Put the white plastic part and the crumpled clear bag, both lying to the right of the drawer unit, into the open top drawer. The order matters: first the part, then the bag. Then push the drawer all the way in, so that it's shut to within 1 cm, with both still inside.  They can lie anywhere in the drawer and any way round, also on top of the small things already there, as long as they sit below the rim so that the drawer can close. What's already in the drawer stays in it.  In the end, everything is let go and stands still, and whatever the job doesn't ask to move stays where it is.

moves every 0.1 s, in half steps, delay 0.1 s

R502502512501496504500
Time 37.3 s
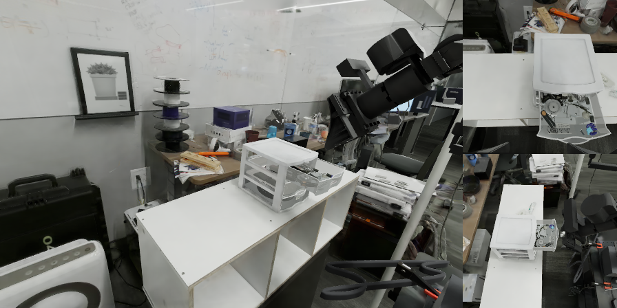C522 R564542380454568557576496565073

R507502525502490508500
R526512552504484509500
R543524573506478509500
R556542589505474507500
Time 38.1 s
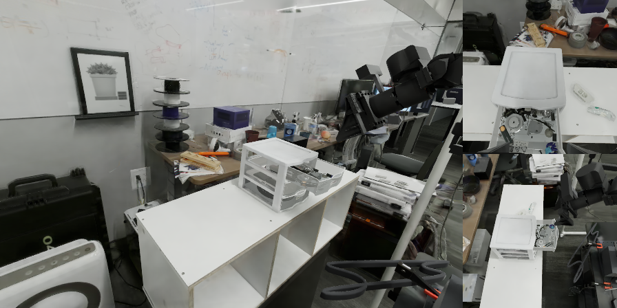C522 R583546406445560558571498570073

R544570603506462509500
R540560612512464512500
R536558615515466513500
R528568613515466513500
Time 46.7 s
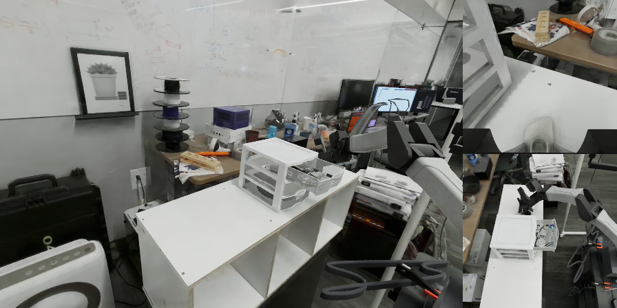C522 R578603463419548533539503592031

R547316450515512503490
R560318444516516501490
R562336433514518497490
R561358425511522494490
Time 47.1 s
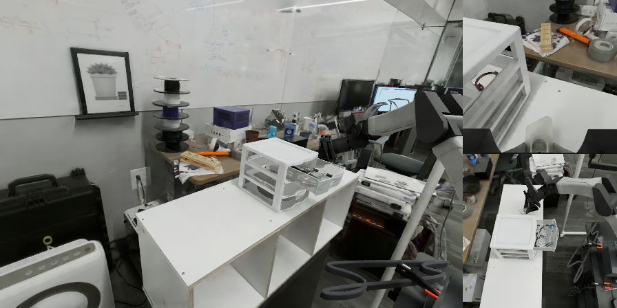C522 R585580451420547538544502590031

R553376416506524491490
R545386408504524489490
R532392402504528487490
R522400392502530487490
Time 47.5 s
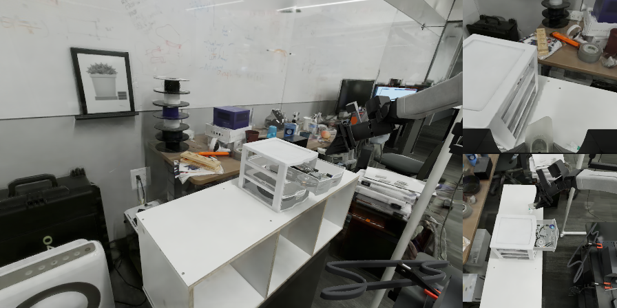C522 R590564436427550547553498585031

R498422386498534488490
R476438385498534490490
R440468389497532493490
R422486401497530494490
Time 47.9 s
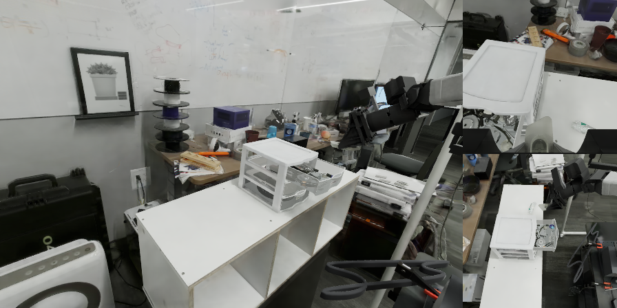C522 R587555417438555556564495577031

R418502424497530496490
R419510440500528500490
R437508457500524502490
R451502469501520504490
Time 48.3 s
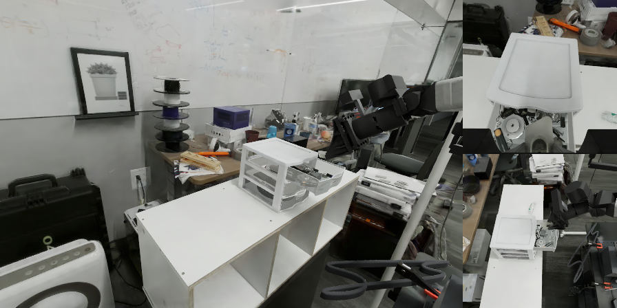C522 R571560401444561556568497573031

R478484490505516505490
R494474503507512507490
R504470509509510506490
R503472507509506506490
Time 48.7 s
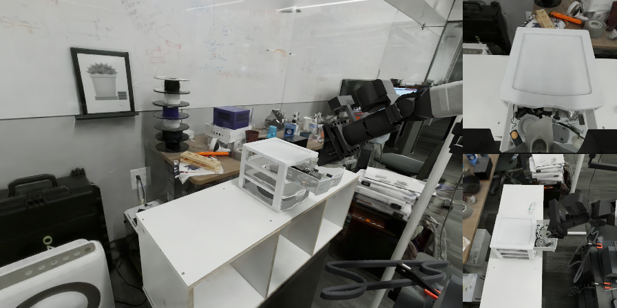C522 R568562400446562558572498569031

R503474506509504504490
R503474504509502504490
R503478504507502503490
R501486504
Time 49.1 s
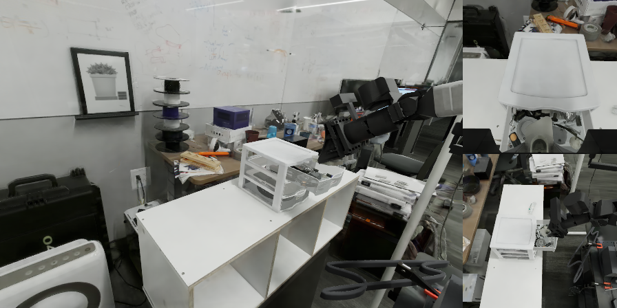C522 R568559400446559560573497568031

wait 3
R500504502
R500506502
R501516504497502496490
R501526504495502495490
R501540506492502491490
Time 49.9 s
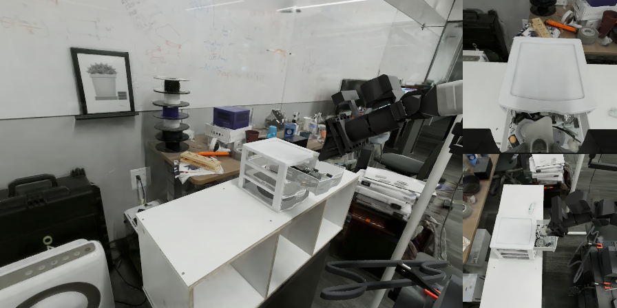C522 R568558401447559561574496568031

R500554508488502490490
R497564507486502489490
R495562505486500489490
R493546503490498492490
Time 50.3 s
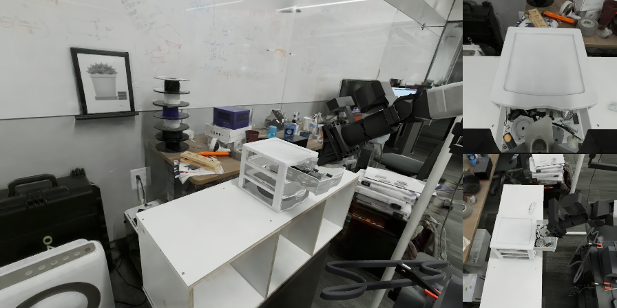C522 R569565402450564559575497566031

R491534504493498493490
R485522509495498497490
R482514514
R477508519504496501490
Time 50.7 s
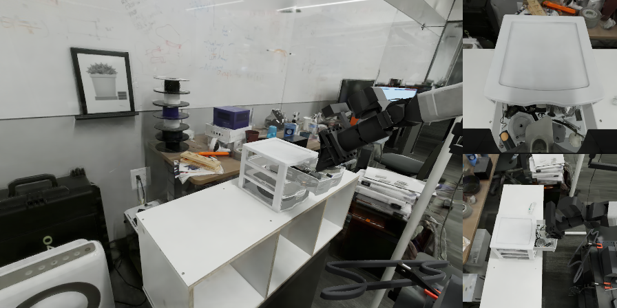C522 R569569402452567557575497566031

R472498526509496506490
R471492530516496511490
R473500528519498515490
R479514518517498515490
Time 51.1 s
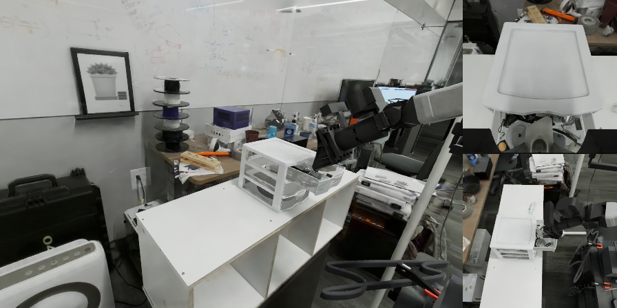C522 R566567405449561561575495566031

R481522510517498515490
R483514509515496515490
R485508507513496514490
R486504503508496511490
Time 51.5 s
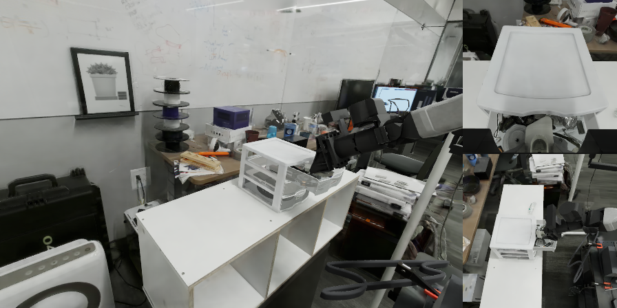C522 R566571406447554566576495565031

R487504498503496507490
R491504496501494504514
R493506495499494504512
R493508493498494502510
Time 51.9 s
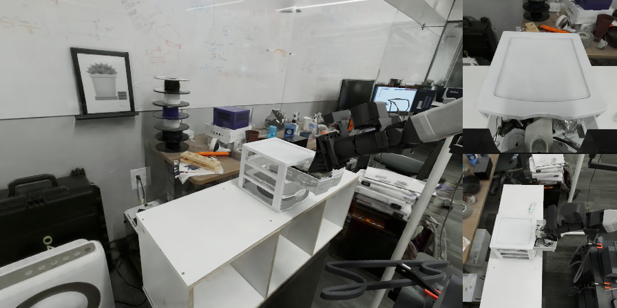C522 R565570406446551567576495565045

R492508491498494502500
R492510491496494501500
R494510491496494501500
R494510491
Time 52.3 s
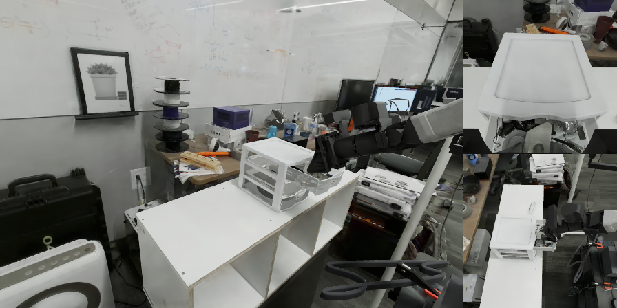C522 R565570406445551567576495565041

R497508493
R497508496
R500506498
R500506500
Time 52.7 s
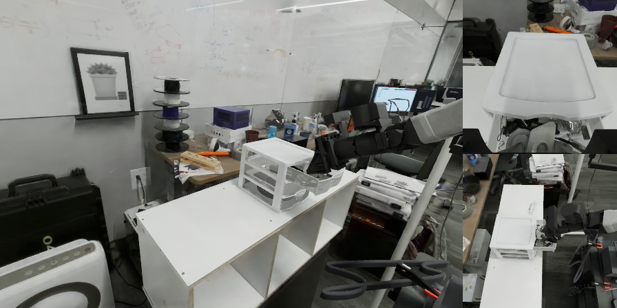C522 R564571405444551565574496567041

R502504500
R502506500
R500506500
R500506500
R502504500
R502504502
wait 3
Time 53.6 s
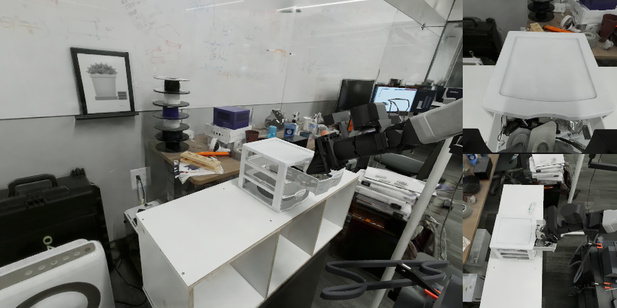C522 R564571405444551565574497567041

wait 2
R503482495505500503500
R504464491507500507500
R512438488512502512500
R519408484519504517500
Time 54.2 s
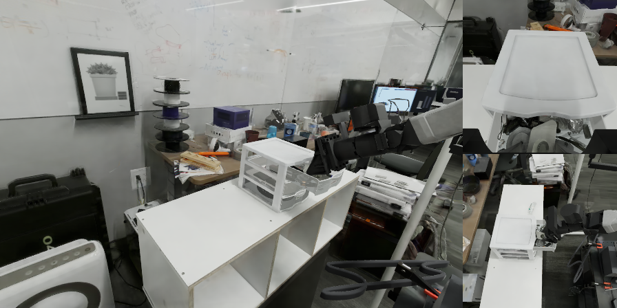C522 R564571405443551565574497567041

R541396510519518513507
R558402538512532510507
R569432564500546502510
R571442582496554499505
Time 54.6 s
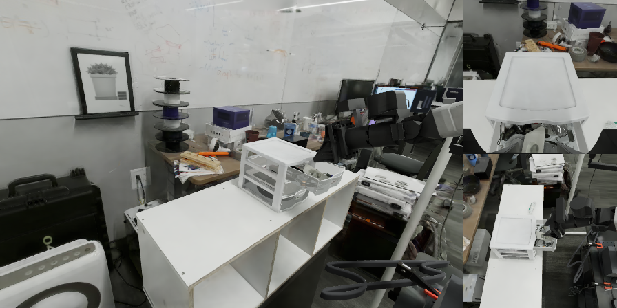C522 R570558408448543573580495560049

R570458590493556497509
R572480588489558498505
R574498579487560496508
R572500576487560496505
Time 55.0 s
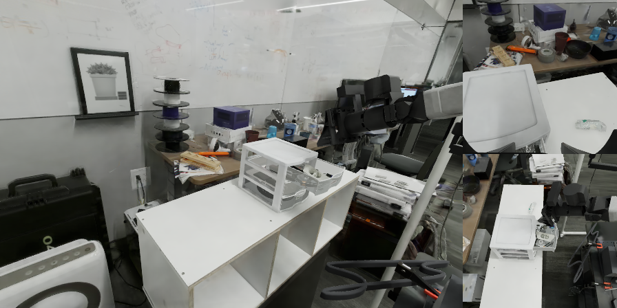C522 R579554422468546583592495539058

R567500575489560498508
R567500575490562500505
R567510571490562500506
R566518569490562500500
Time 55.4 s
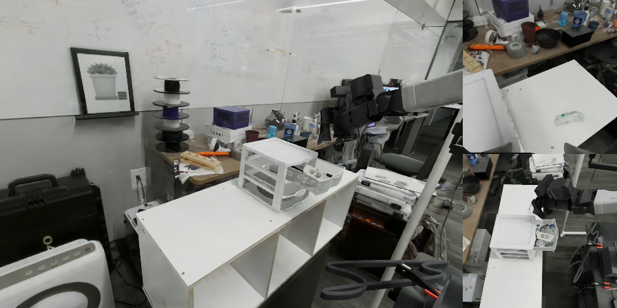C522 R586557435490552585599495515066

R563528563490562502505
R560532560490562502500
R558538556490562502505
R555542553490562502500
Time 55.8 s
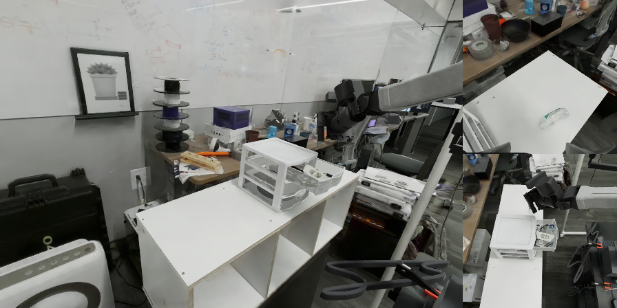C522 R592564445512558581599494490070

R552552549491562504500
R551558545491560504500
R550568539491560504500
R548574536490560502500
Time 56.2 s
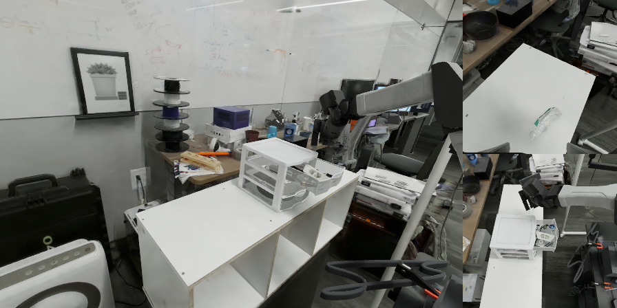C522 R597576454531563572594494465072

R543578534491560504500
R539580535493560505500
R533562534497552507500
R528546531503544507500
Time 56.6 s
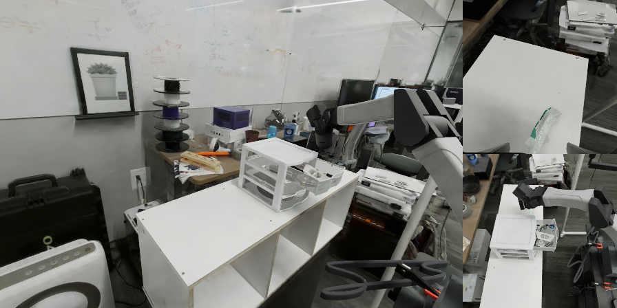C522 R600590462545567559582495444072

R525518515505532505500
R523498504504522501500
R520488500504514499500
R519486502506510499500
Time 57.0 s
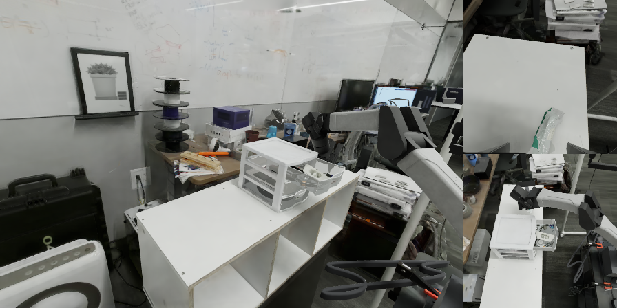C522 R601594463549568554577496436072

R517490505504510499500
R517490505504508497500
R515490505504508497500
R511494504
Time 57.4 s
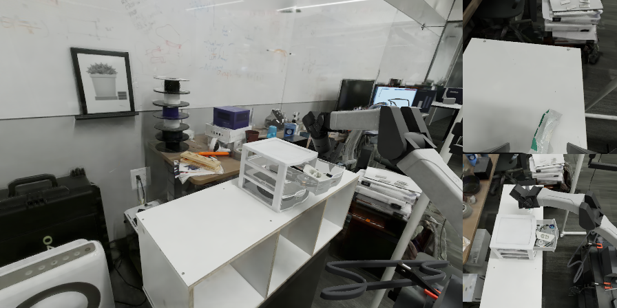C522 R602592464551567554575497433072

R504500501
R500504500
R498506498
R498504500
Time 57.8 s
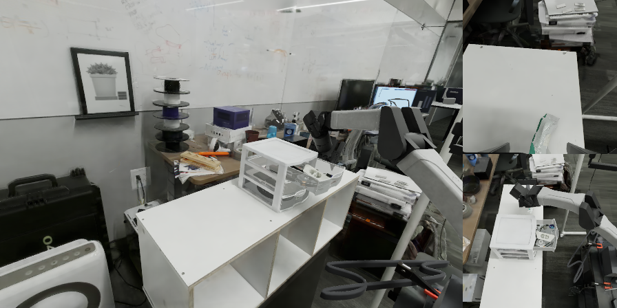C522 R604592464552566553573497432072

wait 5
R498504500
R500512502
R503524504498502502500
R507538507
R512550508499506504500
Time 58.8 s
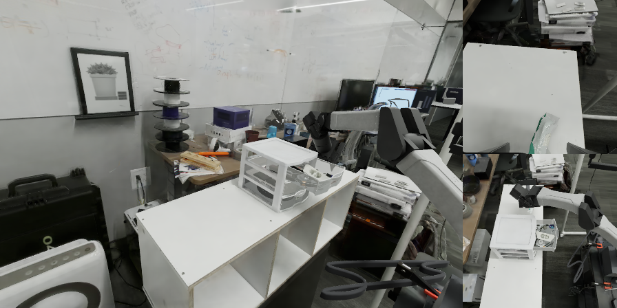C522 R604594464552567553573496432072

R514548510499506504500
R511532512503506506500
R503520514503504506500
R498512513505502507500
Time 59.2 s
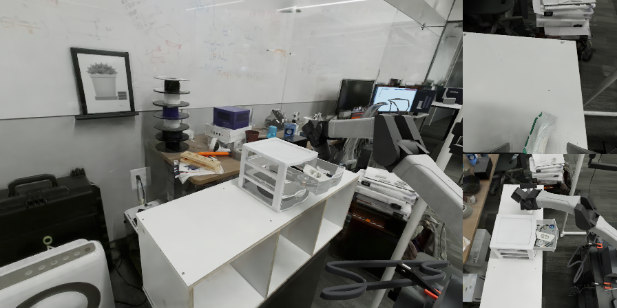C522 R606602464554568549571494430072

R494512511503502507500
R497512507501500506500
R497518505501500506500
R496520503499500506500
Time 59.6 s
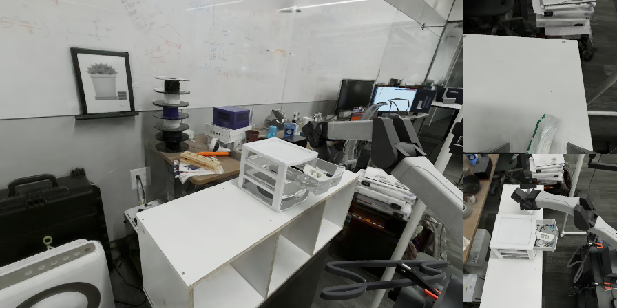C522 R606603465554568550571495429072

R496518503500500508500
R496522503500500508500
R496518503500498508500
R496514503499498506500
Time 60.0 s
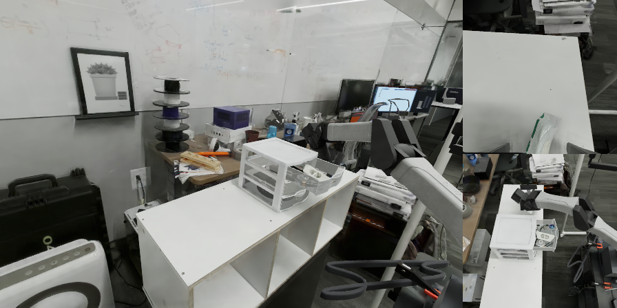C522 R606605465554569549570495429072

R494512503499498506500
R494512503
R494510503
R494506503501498506500
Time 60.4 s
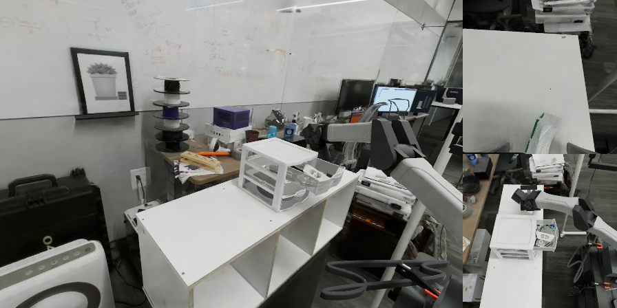C522 R606606465553569548571495429072

R495502505
R497502505
hold
hold
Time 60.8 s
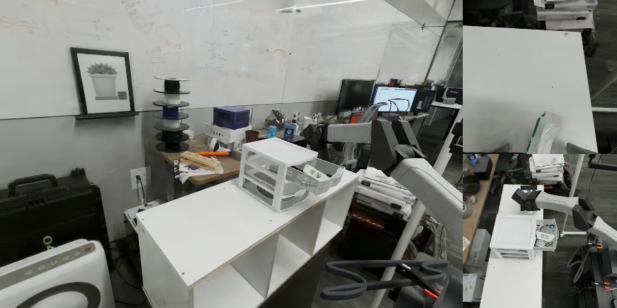C522 R606606465552570549571497430072

hold
hold
R501502496
R501500496
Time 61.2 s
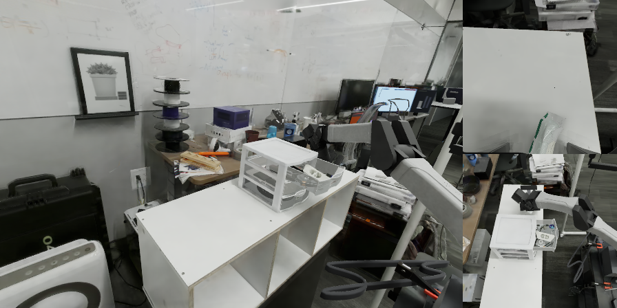C522 R606607465551570549571497430072

R502496498
R502496500
R502496500
R500496498500500500474
R500494498500502500474
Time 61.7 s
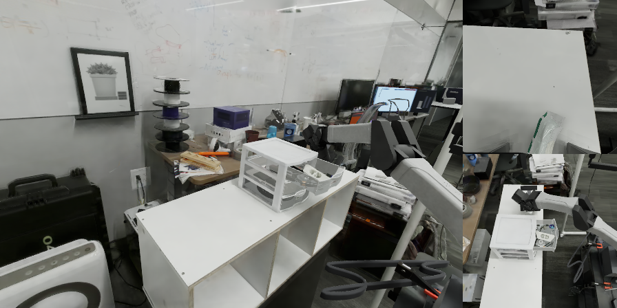C522 R605607465551570549571498430061

R502494498500502500473
R503494495498500498494
R503494495498500498481
R503494495498500498488
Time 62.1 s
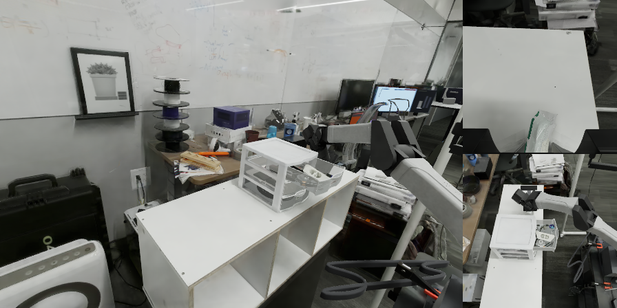C522 R605607466551570550571498430031

R503496495498500498479
R503494495498500498480
R503494495498500498480
R503496495498500498480
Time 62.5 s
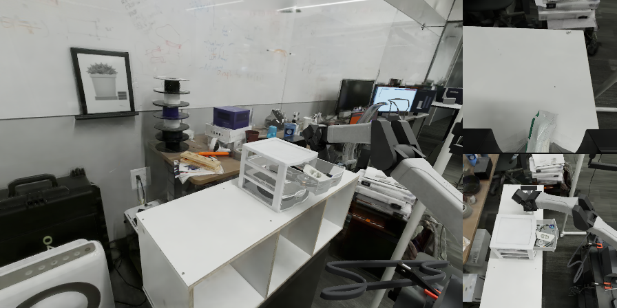C522 R605607466551570550571498430030

R501496496
R502496498
R502496498
R500496502
